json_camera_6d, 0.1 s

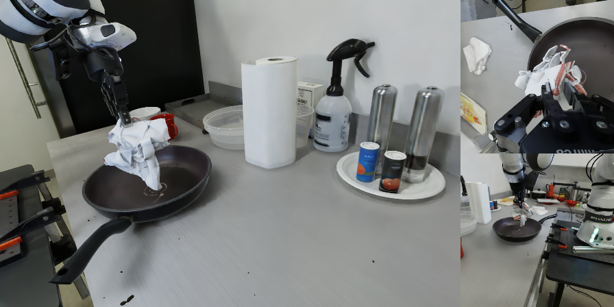R -233 -66 611, 35 94 2, -48 16 86, 28. Camera 384, -8 -89 -44
{"arm": {"position": [-0.233, -0.066, 0.611], "rotation": [-0.805, 0.308, -0.507, -0.480, 0.164, 0.862], "gripper": 0.028}}

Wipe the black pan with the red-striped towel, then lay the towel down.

{"arm": {"position": [-0.209, -0.010, 0.596], "rotation": [-0.788, 0.331, -0.519, -0.559, -0.034, 0.828], "gripper": 0.000}}
